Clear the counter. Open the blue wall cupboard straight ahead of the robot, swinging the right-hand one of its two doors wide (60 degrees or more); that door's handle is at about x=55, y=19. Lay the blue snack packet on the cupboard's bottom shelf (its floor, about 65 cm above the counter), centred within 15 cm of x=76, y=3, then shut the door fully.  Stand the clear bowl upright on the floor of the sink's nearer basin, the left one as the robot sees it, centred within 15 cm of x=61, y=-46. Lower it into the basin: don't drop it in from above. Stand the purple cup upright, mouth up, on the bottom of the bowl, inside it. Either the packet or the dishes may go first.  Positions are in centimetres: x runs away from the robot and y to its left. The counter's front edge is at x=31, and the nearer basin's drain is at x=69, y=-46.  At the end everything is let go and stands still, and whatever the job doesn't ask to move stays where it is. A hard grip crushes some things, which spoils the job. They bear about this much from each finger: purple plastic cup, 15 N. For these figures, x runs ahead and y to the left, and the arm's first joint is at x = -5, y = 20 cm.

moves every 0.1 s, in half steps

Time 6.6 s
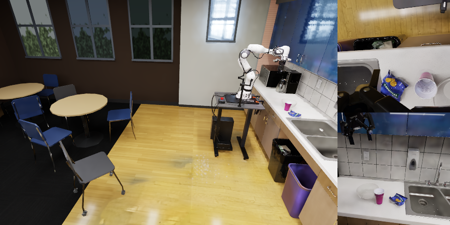C527 R864665857486597478523525594087e764608920

R512518508500496500460
R526536516502492499460
R540556525501488497460
R553568531501486497466
R568588542503482497476
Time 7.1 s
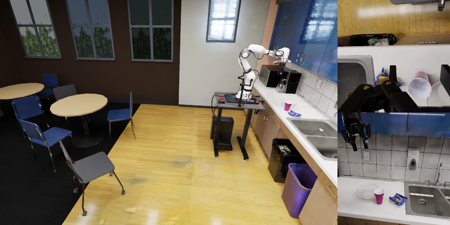C527 R868672860487597478517524596048e766608919

R580604550503480497487
R589620557504478494500
R595630561504476494500
R596634563504476494500
R599636564503476497500
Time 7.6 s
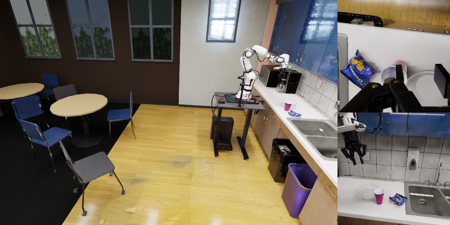C527 R883693869493597478503522598040e774605915

R599634564503476497500
R600634564505476496500
R602636563505478496500
R601636561505478496500
R602638563505476496500
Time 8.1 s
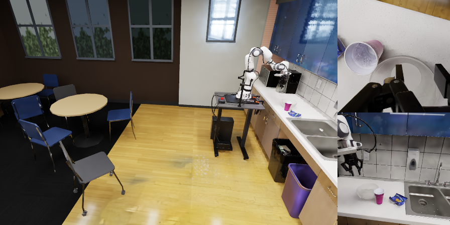C527 R901720882499598480485520597040e797602911

R604638562505476496500
R603632558505476496500
R605624553503476497500
R592602541502480499500
R581582530499482498500
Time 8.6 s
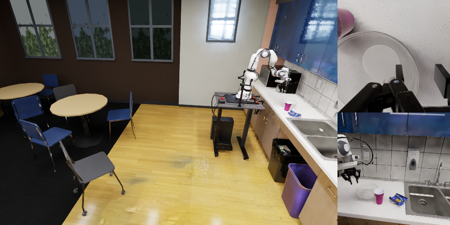C527 R916743893503599483473517595040e821606910

R572566523499484498500
R564556520499484496500
R548536513499488498500
R535520508499492498500
R527506502499494498500
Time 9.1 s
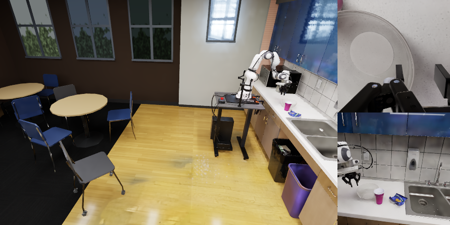C527 R922753896504599484468516593040e833610910

R520498501499496496500
R517496500499496496500
R515496500
R511498500
R509500501
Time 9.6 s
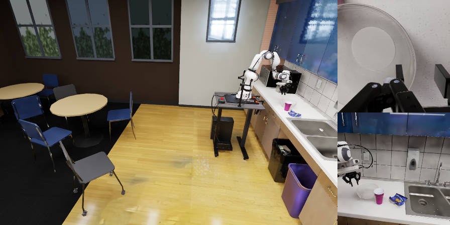C527 R924752896505599484467517593040e833611910

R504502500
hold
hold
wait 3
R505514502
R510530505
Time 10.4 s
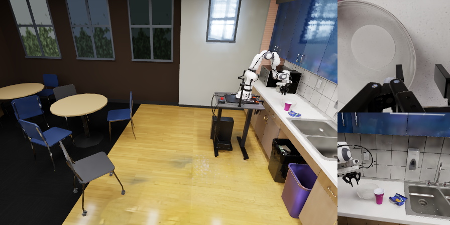C527 R925752896506598484466517592040e834611910

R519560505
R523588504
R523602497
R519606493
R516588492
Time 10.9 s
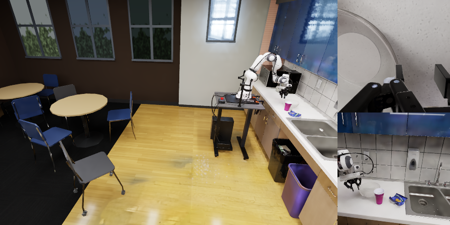C527 R927768896506599484464517592040e845618909

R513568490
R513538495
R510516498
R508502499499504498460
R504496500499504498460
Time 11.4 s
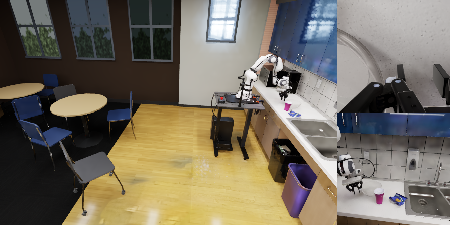C527 R929775895505599484464517592032e851624909

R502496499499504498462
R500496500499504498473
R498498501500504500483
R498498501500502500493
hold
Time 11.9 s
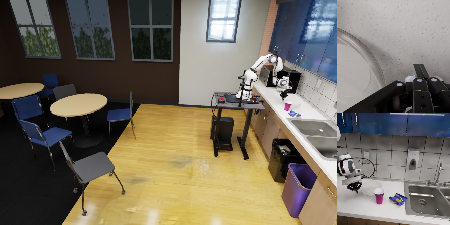C527 R929775895506598483466518592000e851623909

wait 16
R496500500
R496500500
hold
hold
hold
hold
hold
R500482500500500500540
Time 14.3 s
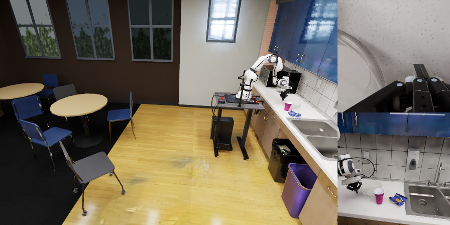C527 R929774895506598484466517592000e851623909

R500466500500500500540
R502434499500498500538
R502408499502498499528
R519412488503484501518
R535426473503470501508
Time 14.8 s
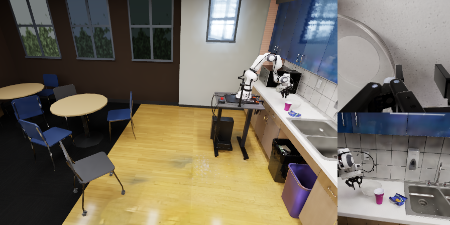C527 R931762894507598482463519591040e845618909

R538482466504470500500
R540536465504476500500
R535576473505484502500
R535600486504490500500
R536598492506494498500
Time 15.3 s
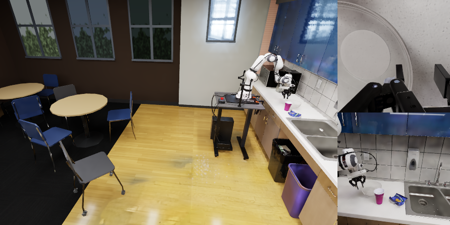C527 R933765889506598483453518586040e846620906

R536586494503494497500
R535558490502496495500
R533536491502496495500
R529520493500496496460
R528514493500496496460
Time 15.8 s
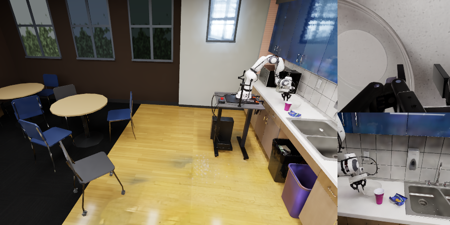C527 R934773888506599484452517586032e852625905

R526512494500496496463
R522514496500498496473
R518516497501498497484
R512514497501498497494
R507512497
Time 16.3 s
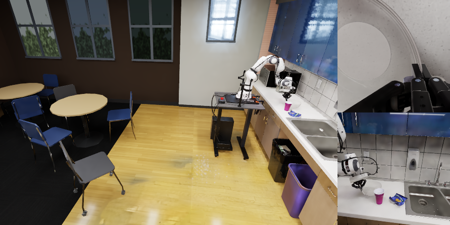C527 R937773888508598484452518586003e853626904

R504512499
R503512497
R501510497
R499510498
R499510498
R499510498
R499510498
R497510499
R498510501
R498510501
R498510501
R498510501
R498510501
R498510501
R496492501
R497474503
R494436507
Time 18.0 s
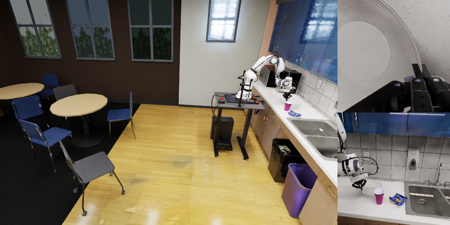C527 R938773888509598484451518585003e852625904

R491398510
R484348513
R476310516
R458298493
R444302466501500504497
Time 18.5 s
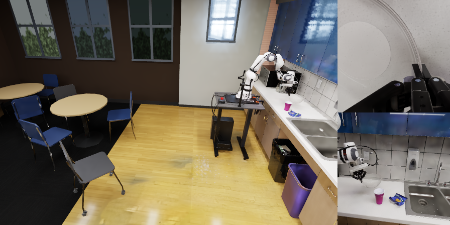C527 R940749887510598484451519585003e841616905

R428356415503498503497
R421410376503496503497
R420460351504494505497
R425490343504494505497
R434500343503494503497
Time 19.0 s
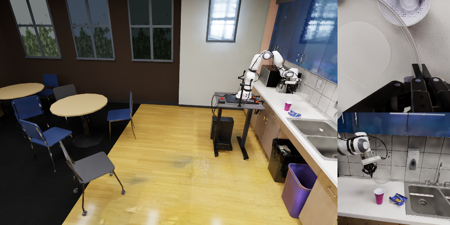C527 R930735858509598483448519583003e829610900

R444500348504494500497
R456500350504492499497
R465500346504492499497
R472500343504492499497
R476502342503494497497
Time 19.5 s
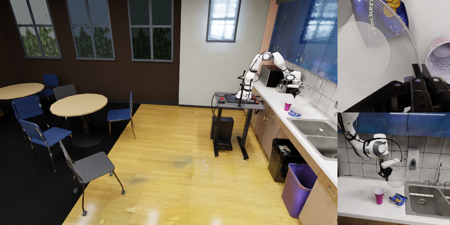C527 R918737825508598484444518581003e829612891

R477502339503494497497
R479502338503492497497
R480502336504492499497
R482500335506492498497
R483500337506494500497
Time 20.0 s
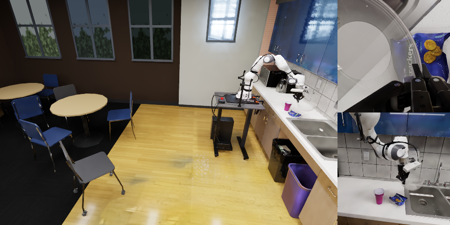C527 R910739791509598483441519578003e832619877

R485500336506494498497
R490518345506494498497
R493536352507492497497
R504570385507494497497
R515598412507494495497
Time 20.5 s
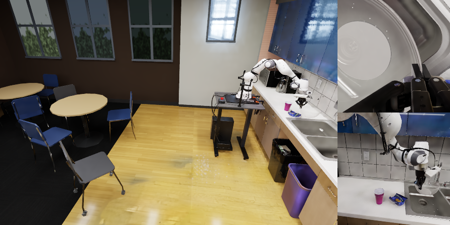C527 R902747762508598484438518576003e835633862

R526616451507496495497
R534620476506498493497
R537618490503498492497
R535612497502500493497
R531608496502500493497
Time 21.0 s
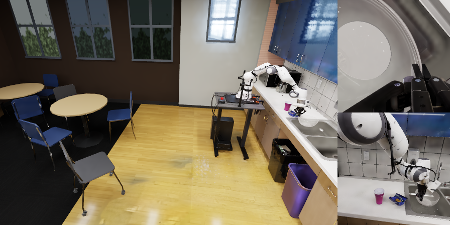C527 R901773758508599486436515575003e839650852

R529608497502500493497
R528606495501502491497
R529606493501502491497
R529594491501502491497
R529582491502502493497
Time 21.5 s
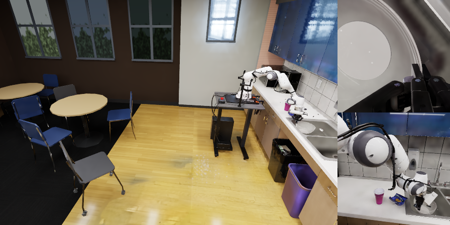C527 R901795759508599487436515575003e842665848

R530560490500500494497
R530542490499500492497
R530526490499500492497
R529520491500502494497
R523516497502502495521
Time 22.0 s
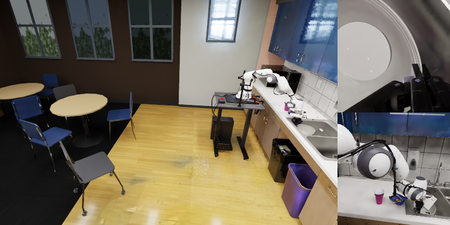C527 R903805757509598485436517575004e843675846

R519516503502502495521
R516514509505502496519
R517504506503502497509
R512500508
R510498509
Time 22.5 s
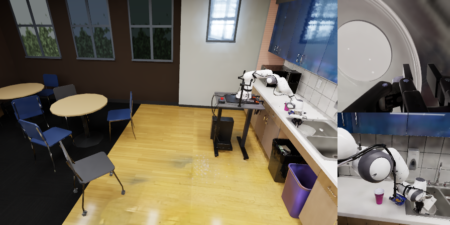C527 R904807756510598485436518575023e843678846

R510498509
R510498509
R509496507
R506494504
R504494500
R504494499
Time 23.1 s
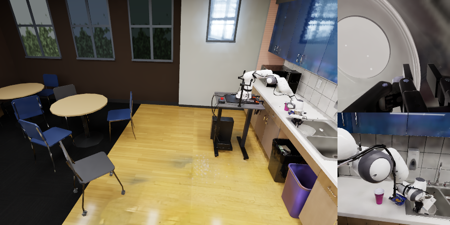C527 R905808758510599486437517576023e843678846

R502494499
R502496499
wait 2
R494482507
R488466513
R484428519
R478396526
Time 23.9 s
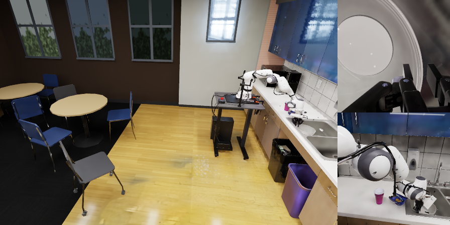C527 R905803757511598486437517576023e843674847

R480352525
R479324528
R478306532
R476302537
R477308563507500502513
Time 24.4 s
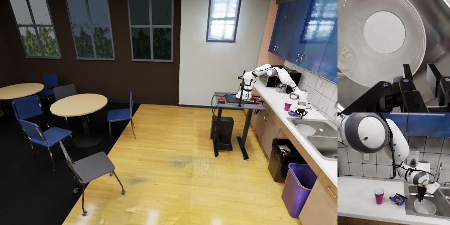C527 R906772757512598486437519576024e839652851

R479320583510502498513
R485354626514506497510
R490384661519510493500
R494430692520512492500
R495464706522514489500
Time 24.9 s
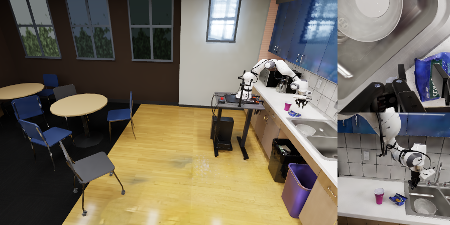C527 R910748774517598493440515579035e833631862

R492488709522516489500
R493498705519516488500
R493502701517516489500
R494502696517518489500
R493510688515518490500
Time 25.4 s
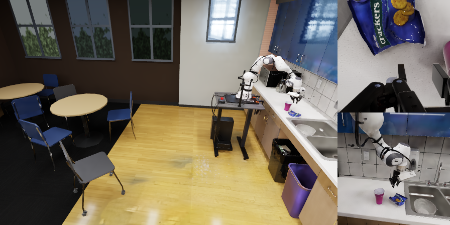C527 R916748815526596511449505586035e828619874

R491520678513518490500
R486532650510516492500
R485540624506512493500
R480538585502508495500
R479532556499506496500
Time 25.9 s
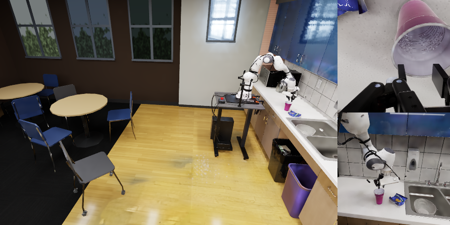C527 R919754843533593518456498590035e828616880

R478520526
R479512506
R479506495
R480504493
R480504493
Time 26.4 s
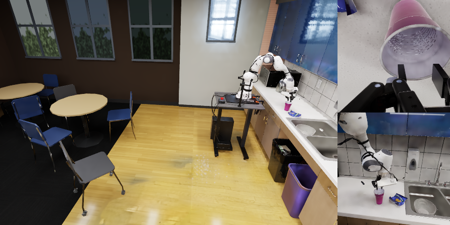C527 R918756845534592517457499590035e828616880

R483502496
R489500500
R494496500
R496494501
R498494501
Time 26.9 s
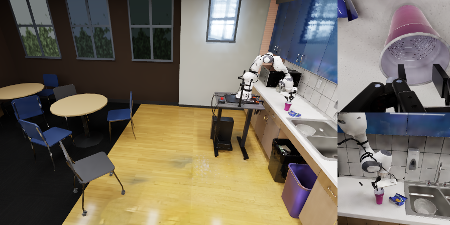C527 R916756845534593516457500590035e828615880

hold
hold
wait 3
R507518502
R513532501
R513544501
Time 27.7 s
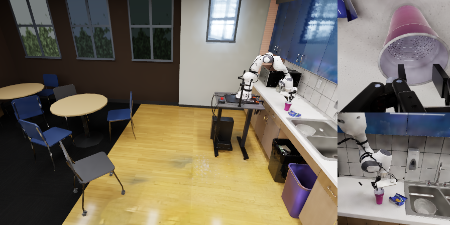C527 R916757845534593516457500590035e828615880

R514554499
R514546497
R515534494
R519522493501500497517
R520512492501500497517
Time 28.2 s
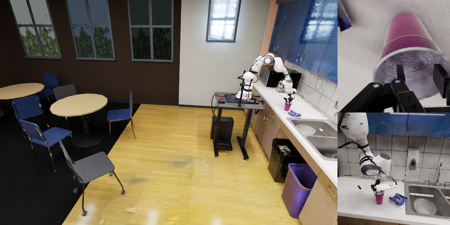C527 R915762846533593516457500590043e830618877

R520510492501500497515
R519510493501500497505
R515510494
R509510496
R506506498
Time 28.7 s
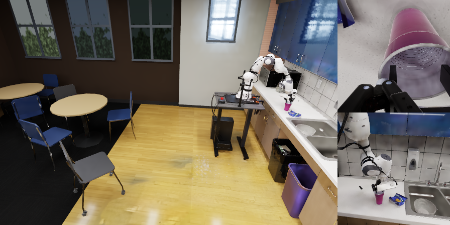C527 R918763845534593516457500590053e831619876

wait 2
R498496501
R498496501
R496508501
R496518500
R496528500
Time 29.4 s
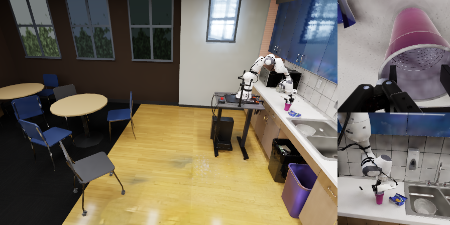C527 R918764845534593516457500590053e831620875

R496536501
R498530501
R500520500
R497516499
R497514499
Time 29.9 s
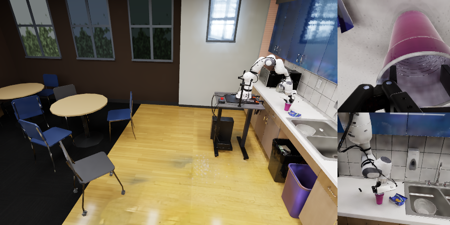C527 R918767845534593516457500590053e832621874

R496512500
R496512500
R496512500
R496512500
R496510500
R496510500
R496510500
R496492500
R496474500
R496438500
R494404500
R495362483501506502500
R490334465501516504500
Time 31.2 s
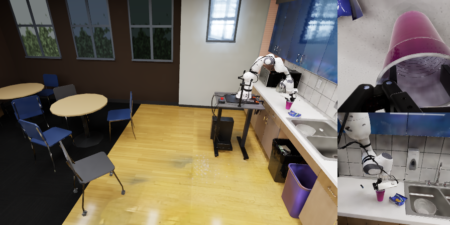C527 R920758842536592515458501591053e830618876

R487356419500532506500
R486390383500548506500
R488438356502558506500
R495474345504562505500
R503494340506564504500
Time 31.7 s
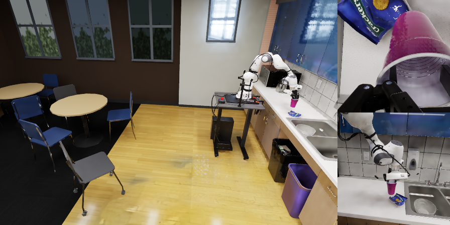C527 R918742819539592504485502599053e824614880

R513502336506564504500
R521504330503566503500
R526502326501566504500
R528500326501566502500
R529498323501566502500
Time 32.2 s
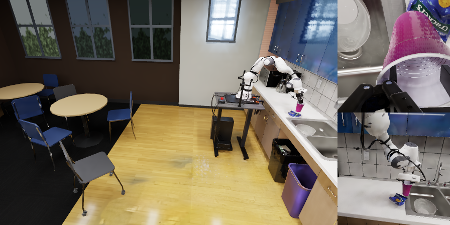C527 R917744783536592488530500595053e832625869

R528496321501566502500
R528496319501566504500
R529510323501564504500
R532526324501564504500
R531564355501552504500
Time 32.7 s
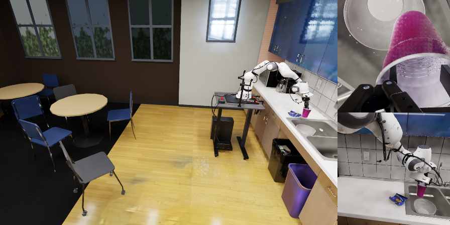C527 R917748751529593476566498575053e841642859

R530598381500542504500
R530610424498528505500
R528606452497516503500
R528572472497510503500
R525538477496506501500
